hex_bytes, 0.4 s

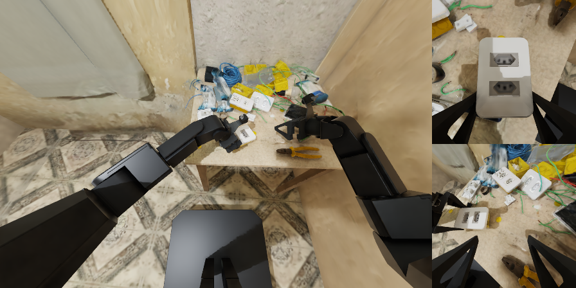R 275 422 333, -48 67 57, 85 19 49, 86. L 80 509 320, 48 84 24, 43 1 -90, 82. Base. Camera 552, 1 86 50, 100 -1 0

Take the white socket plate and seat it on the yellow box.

80080080080080080020781080D81A7F97FD7F8963800800800
